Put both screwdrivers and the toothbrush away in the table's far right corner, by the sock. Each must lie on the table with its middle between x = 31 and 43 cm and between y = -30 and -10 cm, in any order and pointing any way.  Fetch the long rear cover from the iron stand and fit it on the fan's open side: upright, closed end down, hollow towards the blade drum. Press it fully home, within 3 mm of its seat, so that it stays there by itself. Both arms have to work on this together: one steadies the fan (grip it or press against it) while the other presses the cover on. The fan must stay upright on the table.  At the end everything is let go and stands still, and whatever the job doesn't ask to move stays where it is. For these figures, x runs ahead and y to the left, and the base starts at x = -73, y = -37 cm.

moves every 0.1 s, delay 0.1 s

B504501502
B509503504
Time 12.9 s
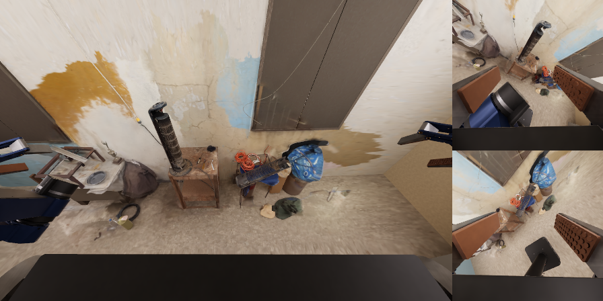C545 R618571320496582556575540447075 L378574320507567574583455533075 E500545

B514505505
B517506506
B518507506
B518507507
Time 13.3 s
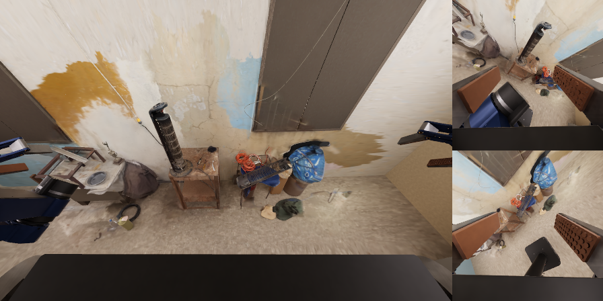C545 R618571320496582556575540447075 L378574318506567574583455533075 E500545

B518507507
B518507507
B518507507
B518507507
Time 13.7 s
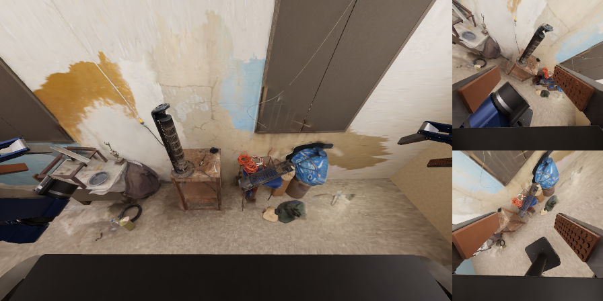C544 R617570322496582556575540447075 L378574320506567574583455533075 E500545

B518507507
B517507507
B517507507
B517507507
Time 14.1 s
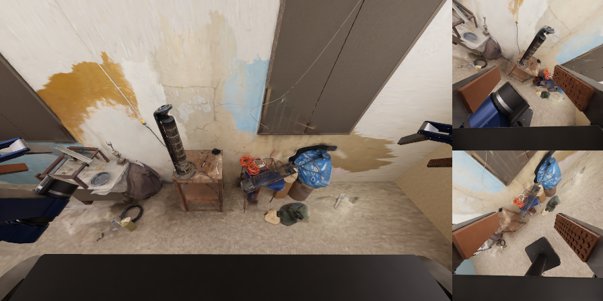C545 R617570317496582556575540447075 L378573316506567574583455533075 E500545

B518507506
B518507506
B518507507
B518507507
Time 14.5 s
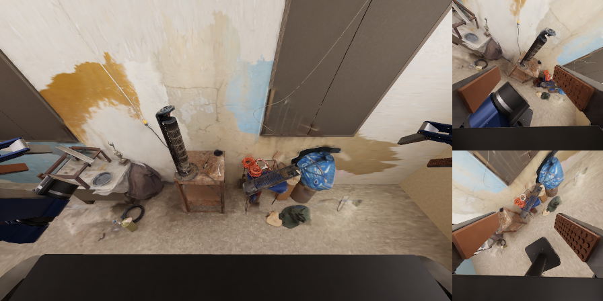C545 R620575318496582556575540447075 L381578316506567574583455533075 E500545

B518507507
B518507507
B518507507
B518507507
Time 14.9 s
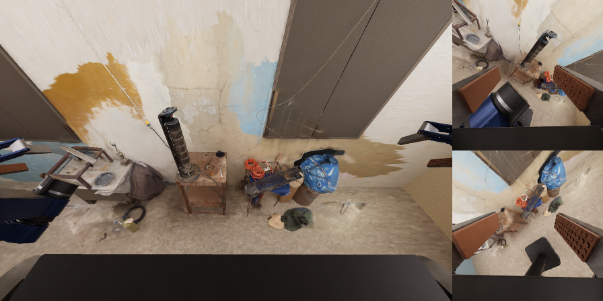C545 R619573318496582556574540446075 L379577319507567574584455532075 E500545

B518507507
B518507507
B518507507
B518507506
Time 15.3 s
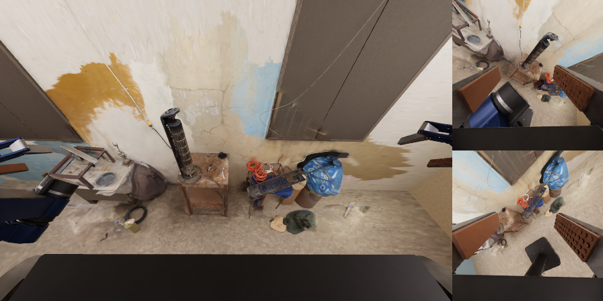C545 R618572318496582556574540446075 L379576320507567574584455532075 E500545

B518507506
B518507507
B517507507
B517507507
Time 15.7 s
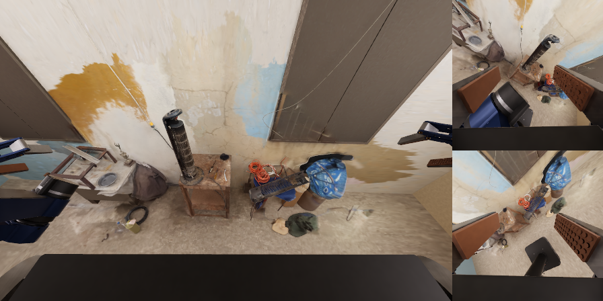C545 R618570321496582556574540446075 L378573323507567574584455532075 E500545

B517506507
B518506507
B518506507
B518507507
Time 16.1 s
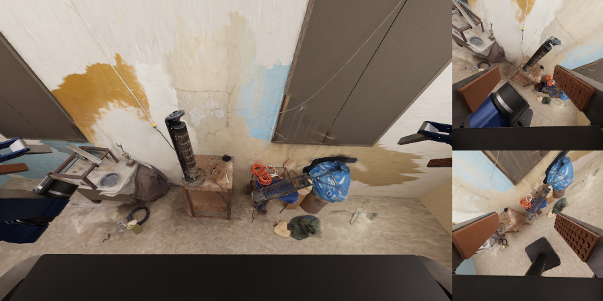C545 R617571320496582556575540447075 L378575319506567574583455533075 E500545

B518507507
B518507507
B518507507
B518507507
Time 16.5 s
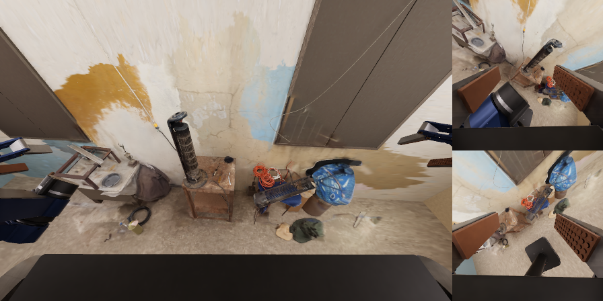C545 R618571320496582556575540447075 L379575319506567574583455533075 E500545

B518507507
B518507507
B518507507
B518507507
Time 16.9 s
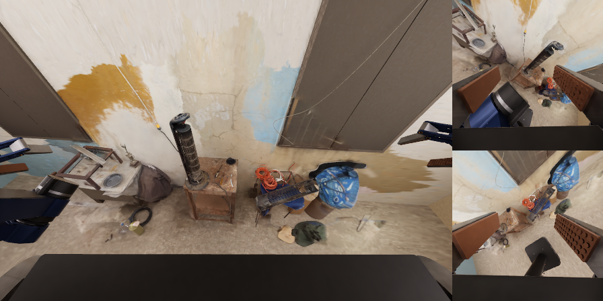C545 R618572321496582556575540447075 L379576320507567574583455533075 E500545

B518507506
B518507506
B518507507
B518507507
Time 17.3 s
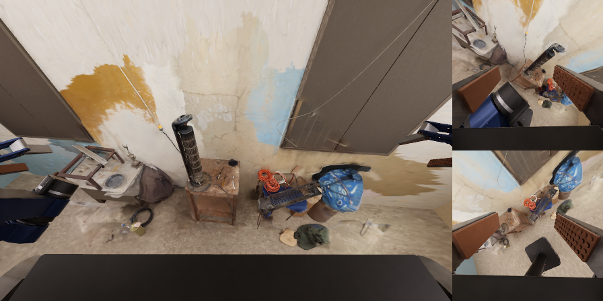C545 R616571322496582556575540447075 L377575321507567574583455533075 E500545

B518507507
B517507507
B517507507
B517506507
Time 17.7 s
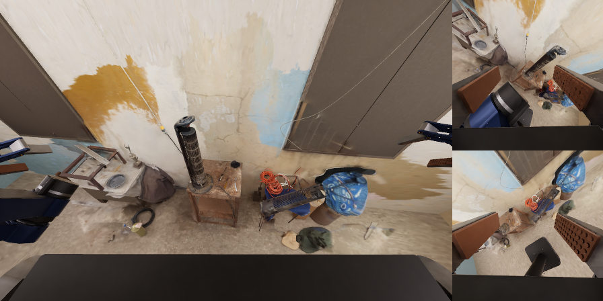C544 R617568318496582556575540447075 L378572317506567574583455533075 E500545

B518506507
B518506507
B518507507
B518507507
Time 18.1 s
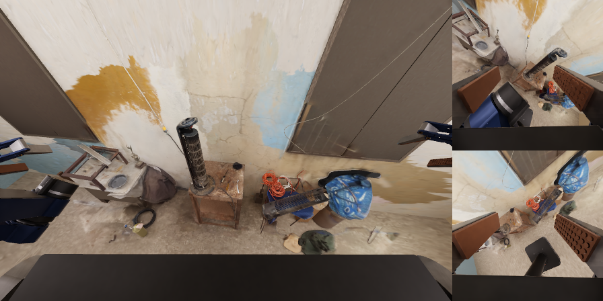C544 R618572321496582556575540447075 L379575320506567574583455533075 E500545

B518507506
B518507507
B518507507
B518507507
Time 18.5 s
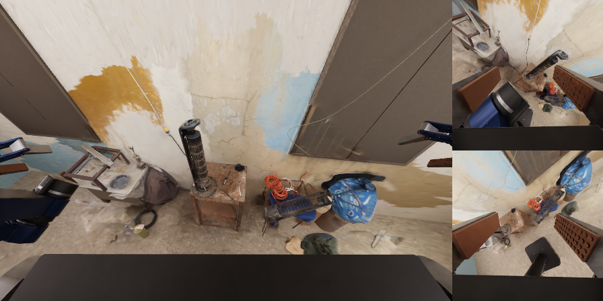C545 R618573320496582556574540447075 L379577320507567574583455533075 E500545

B518507507
B518507507
B518507507
B518507507
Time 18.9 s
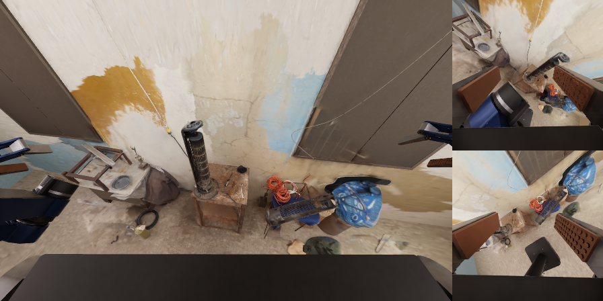C545 R615573323496582556575540447075 L376576322507567574583455533075 E500545

B518506506
B518506506
B518506507
B518507507
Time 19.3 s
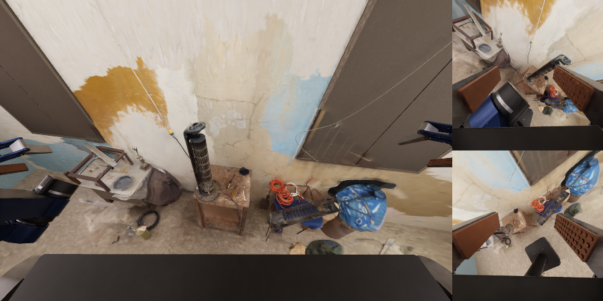C544 R617572321495582556575540447075 L378575318506567574583455533075 E500545

B518507507
B518507507
B518507507
B518507507
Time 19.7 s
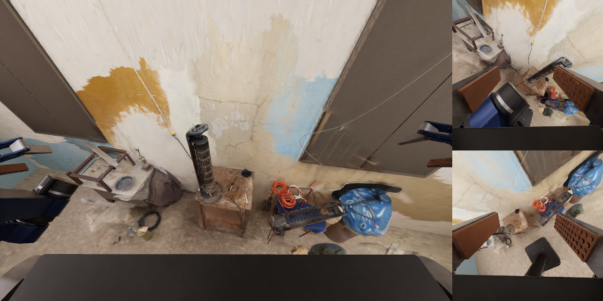C545 R619572322495582556575540448075 L380575318505567574583455534075 E500545

B518507507
B518507507
B518507506
B518507507
